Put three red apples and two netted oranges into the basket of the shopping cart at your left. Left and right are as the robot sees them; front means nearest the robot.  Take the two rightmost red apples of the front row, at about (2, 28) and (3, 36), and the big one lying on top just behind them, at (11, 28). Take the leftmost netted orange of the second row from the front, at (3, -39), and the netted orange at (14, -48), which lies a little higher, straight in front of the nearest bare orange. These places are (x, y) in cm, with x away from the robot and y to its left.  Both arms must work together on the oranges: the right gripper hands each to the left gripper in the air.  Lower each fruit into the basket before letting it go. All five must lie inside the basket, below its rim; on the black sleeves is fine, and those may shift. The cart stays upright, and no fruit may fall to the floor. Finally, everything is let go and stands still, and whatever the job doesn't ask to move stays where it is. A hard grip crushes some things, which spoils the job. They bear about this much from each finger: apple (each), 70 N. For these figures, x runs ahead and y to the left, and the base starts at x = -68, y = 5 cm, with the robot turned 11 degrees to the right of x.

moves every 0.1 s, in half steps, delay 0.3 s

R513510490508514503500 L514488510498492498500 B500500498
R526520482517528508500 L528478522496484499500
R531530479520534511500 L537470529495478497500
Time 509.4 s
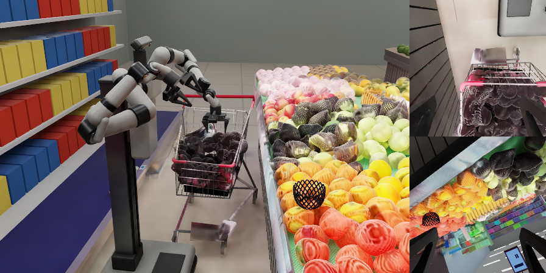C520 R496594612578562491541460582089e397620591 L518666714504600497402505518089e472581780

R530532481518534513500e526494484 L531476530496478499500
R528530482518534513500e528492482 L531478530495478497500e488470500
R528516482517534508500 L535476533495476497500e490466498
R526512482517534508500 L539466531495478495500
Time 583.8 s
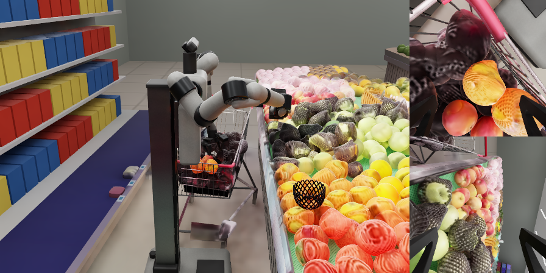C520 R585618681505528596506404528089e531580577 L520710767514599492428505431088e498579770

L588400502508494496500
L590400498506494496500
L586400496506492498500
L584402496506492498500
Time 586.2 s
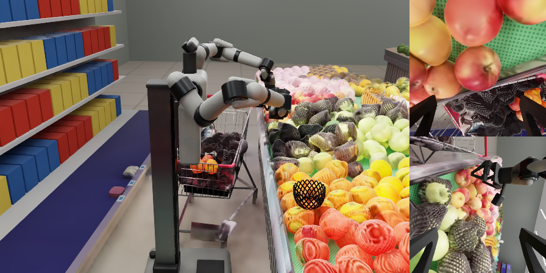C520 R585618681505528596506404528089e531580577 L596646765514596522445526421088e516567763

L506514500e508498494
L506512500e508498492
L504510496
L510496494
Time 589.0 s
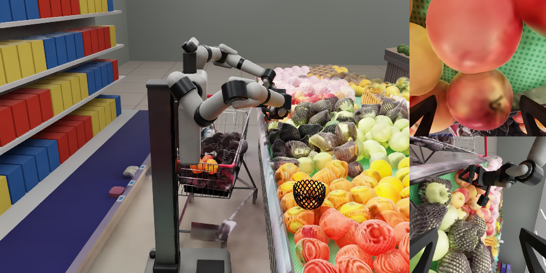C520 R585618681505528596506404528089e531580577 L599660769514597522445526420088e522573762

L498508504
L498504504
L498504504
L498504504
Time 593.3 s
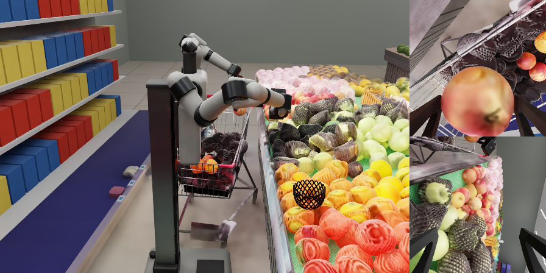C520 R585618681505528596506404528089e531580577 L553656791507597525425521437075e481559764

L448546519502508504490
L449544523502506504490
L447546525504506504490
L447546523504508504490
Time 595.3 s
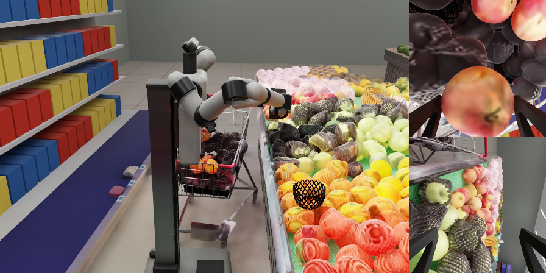C520 R585618681505528596506404528089e531580577 L501704809500595530409512461075e496576770

L472572501
L474572501498500502490
L480566500
L484556498e498558500
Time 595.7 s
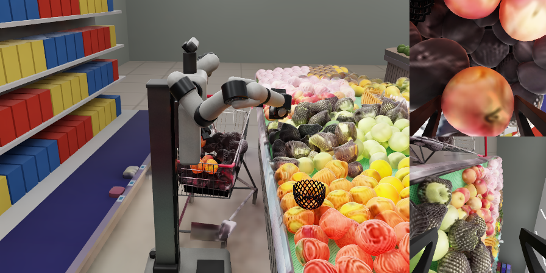C520 R585618681505528596506404528089e531580577 L494717811499595531408511464075e503590771

L488546498e492546500
L480532502
L472524507
L488520504
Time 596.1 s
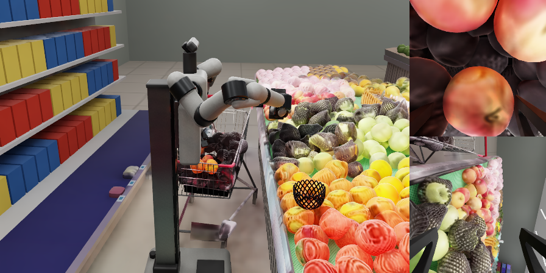C520 R585618681505528596506404528089e531580577 L495729811501596530408513463075e505602770

L500520500
L498518496
L496514498
L498510502
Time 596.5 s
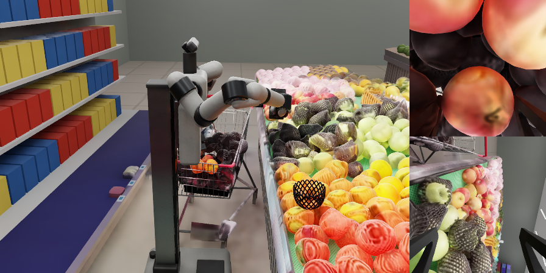C520 R585618681505528596506404528089e531580577 L491733812499595530407510464075e504608770

L498510504
L498510502
L496508500
hold
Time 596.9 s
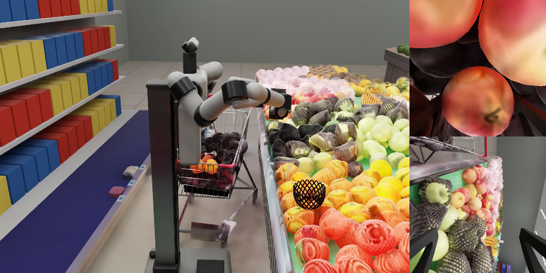C520 R585618681505528596506404528089e531580577 L491736812499595530407510464075e504610769

Le492496506
Le492496506
L492494506
L488498502
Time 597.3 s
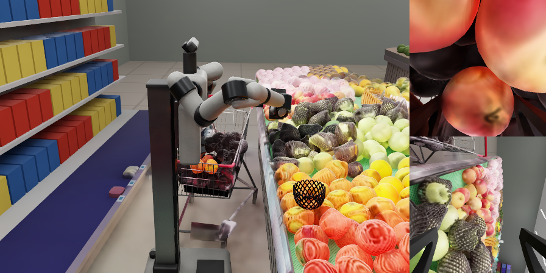C520 R585618681505528596506404528089e531580577 L491737812499595530407511464075e504612769

L506500500
L508500502
hold
hold
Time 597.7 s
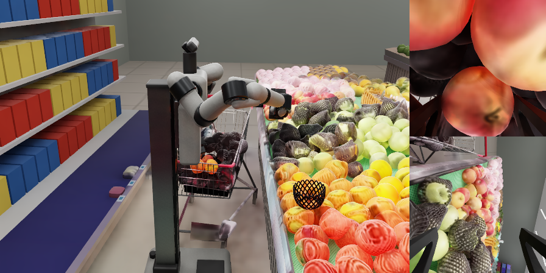C520 R585618681505528596506404528089e531580577 L490737812499595530407511464075e503611769

hold
hold
hold
L500500500500502500515
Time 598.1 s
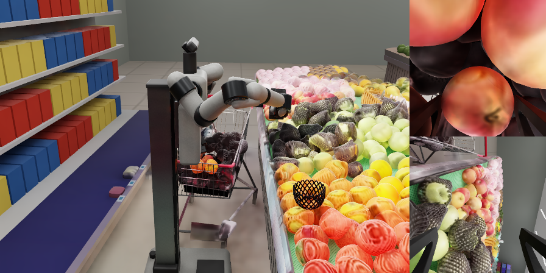C520 R585618681505528596506404528089e531580577 L490736813499595531408511463075e503611769

L500500500500502500515
L500500498500500500512
hold
hold
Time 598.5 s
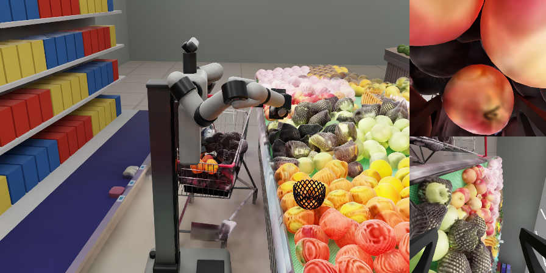C520 R585618681505528596506404528089e531580577 L490736813499595531407511464087e503611769

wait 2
L502464498
L502428498
L506388514
L515372522506502498500
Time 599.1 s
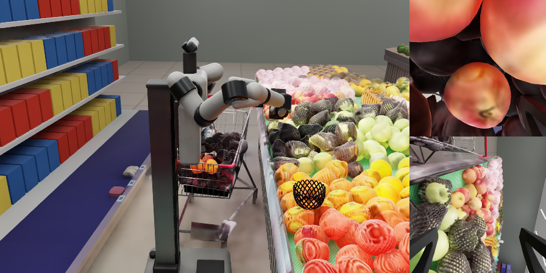C520 R585618681505528596506404528089e531580577 L489735811498596529407509463088e503606770

L509364522506500498500
L510370512
L512372512
L508374514
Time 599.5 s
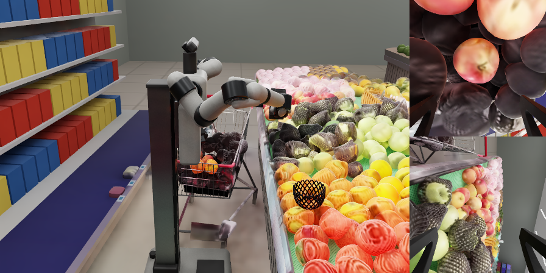C520 R585618681505528596506404528089e531580577 L488713811498595530407509464088e498586771

L502422512
L500468512
hold
hold
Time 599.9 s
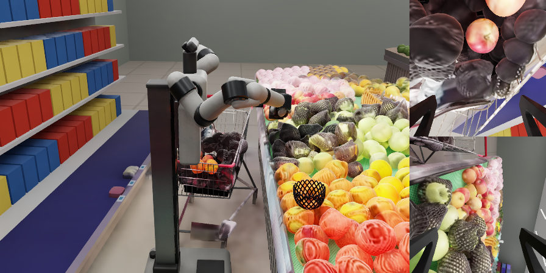C520 R585618681505528596506404528089e531580577 L490691813499595531408511463088e488567768

hold
hold
hold
hold
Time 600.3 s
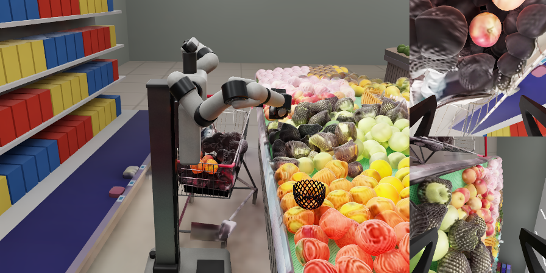C520 R585618681505528596506404528089e531580577 L490691813499595531408511463088e486564767

hold
hold
hold
hold
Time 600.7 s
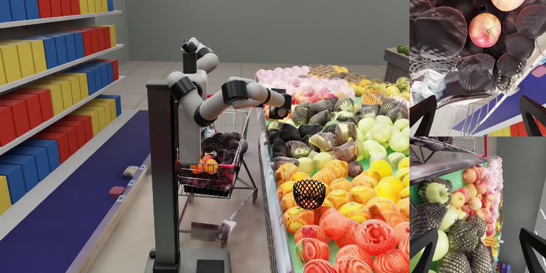C520 R585618681505528596506404528089e531580577 L490691813499595531408511463088e486564767

hold
hold
hold
hold
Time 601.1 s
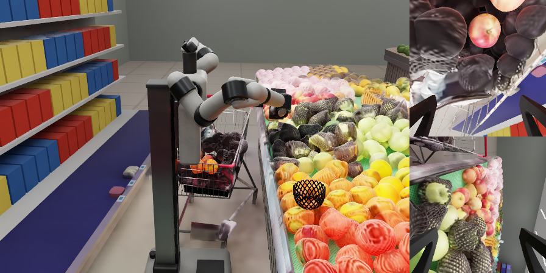C520 R585618681505528596506404528089e531580577 L490691813499595531408511463088e486564767

done
